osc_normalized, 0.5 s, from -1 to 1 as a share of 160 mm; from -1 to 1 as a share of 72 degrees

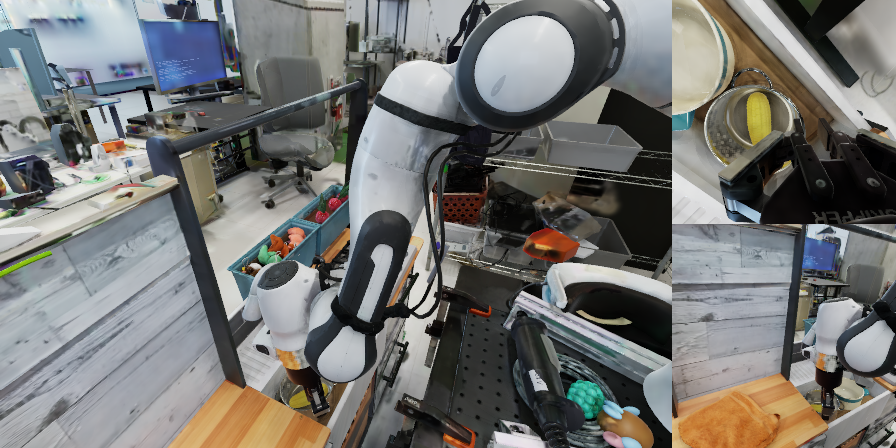R 525 110 -26, -16 -5 -99, -75 66 9, 25. Camera 306 434 644, 41 -75 -52, -88 -48 0

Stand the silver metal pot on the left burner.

[0.004, -0.005, -0.030, 0.000, 0.000, 0.000, 0.43]
